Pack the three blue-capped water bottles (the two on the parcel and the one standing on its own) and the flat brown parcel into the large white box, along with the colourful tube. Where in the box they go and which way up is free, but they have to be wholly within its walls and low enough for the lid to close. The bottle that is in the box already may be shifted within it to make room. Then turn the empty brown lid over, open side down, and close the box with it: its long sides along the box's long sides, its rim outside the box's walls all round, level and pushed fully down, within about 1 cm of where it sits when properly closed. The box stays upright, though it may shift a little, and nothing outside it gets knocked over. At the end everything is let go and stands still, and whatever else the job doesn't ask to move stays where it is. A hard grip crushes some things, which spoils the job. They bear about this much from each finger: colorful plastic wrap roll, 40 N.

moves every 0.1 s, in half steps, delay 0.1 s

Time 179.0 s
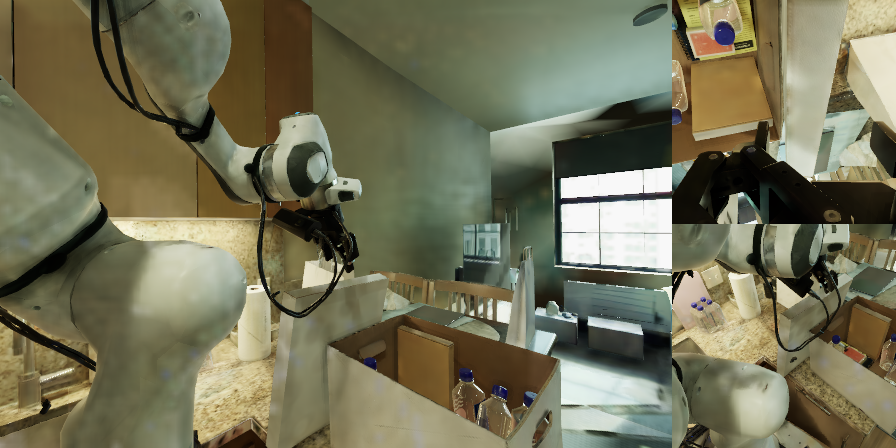C500 R501527414520586547438474574072e436446282

R515544525
R515542525
R514540522
R511530518
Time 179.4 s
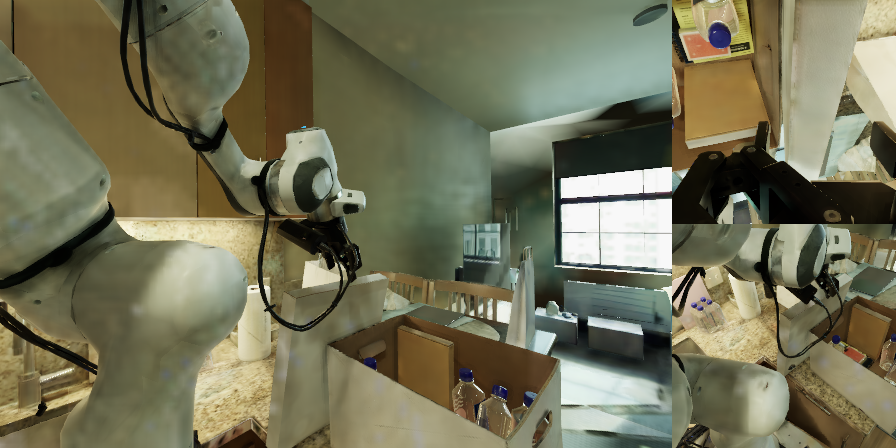C500 R502533417518586548437473573072e439443287

R510526516
R510522516
R511520514
R510520516
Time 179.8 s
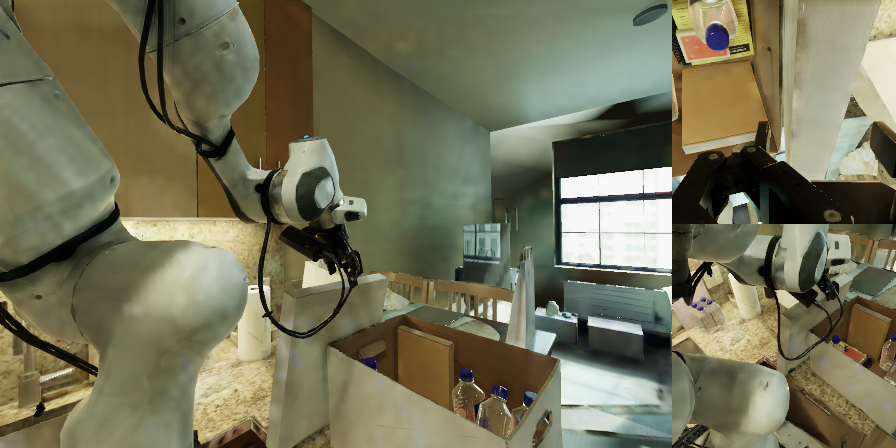C500 R502535418518586548437473573072e441441291

R510522516
R509518513
R508512510
R507508508
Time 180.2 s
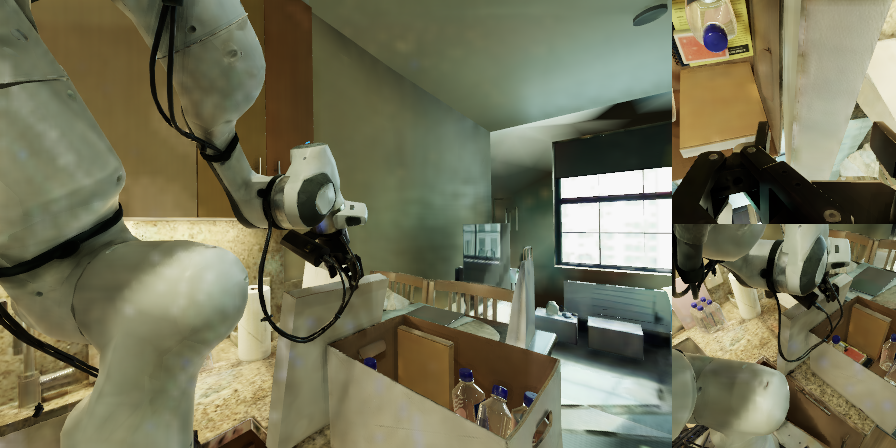C500 R503538419518586548437473573072e442440293

R507504508498500499460
R507502508500500500460
R507502508498500499460
R506502507498500499460
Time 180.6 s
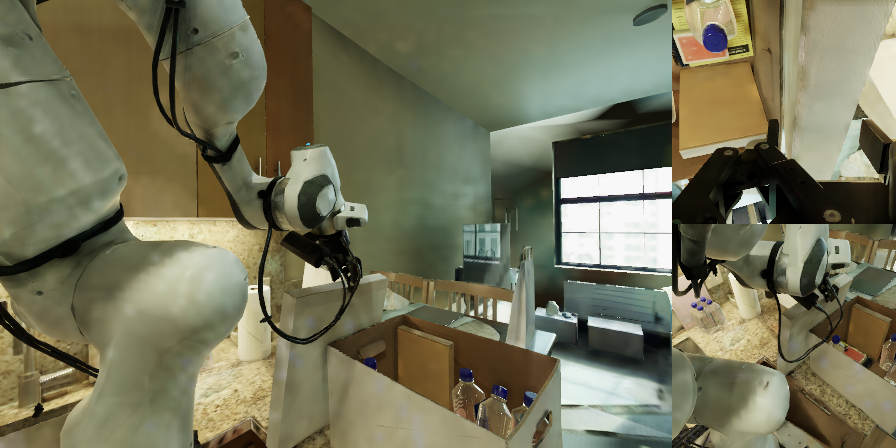C500 R503538420518586548437473573048e442440294

R506500505498500499460
R505500504498500499460
R503500503500500500460
R502500501500500500460
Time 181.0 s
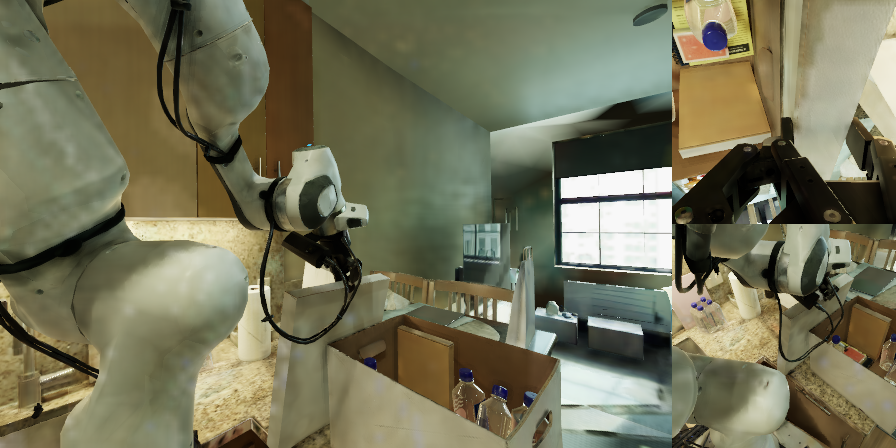C500 R504538420519586547437474573040e443439295

hold
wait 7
R492478507498500499490
R485456517
R471418535493500497490
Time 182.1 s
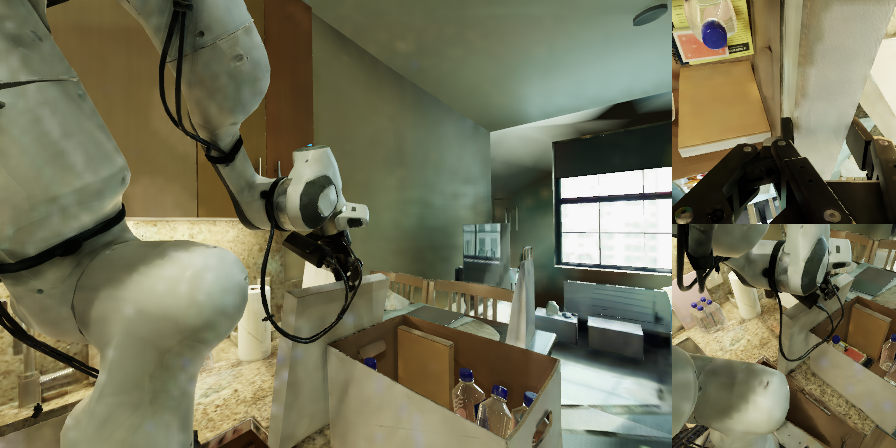C500 R504538421519586547436474573040e442439296

R458386549489502495490
R448362560486504491490
R446354563485506489490
R448356564484506486490
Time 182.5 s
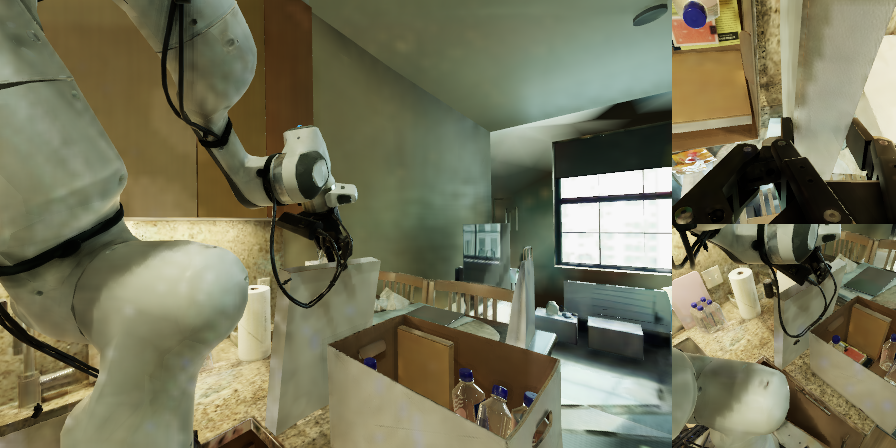C500 R497522430521588543434480572040e439439296

R452360566483508485490
R456364568479508484490
R461368570478508481490
R463368575478510481490
